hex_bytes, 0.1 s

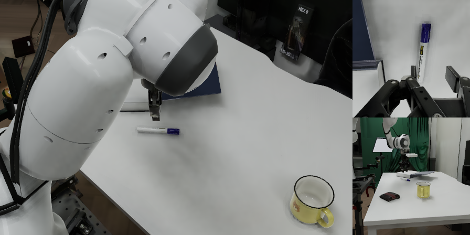R -61 845 832, 0 100 -1, -1 -1 -100, 45. Camera 938, 0 72 69, 100 0 0

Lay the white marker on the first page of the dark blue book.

8138028C7800800800775
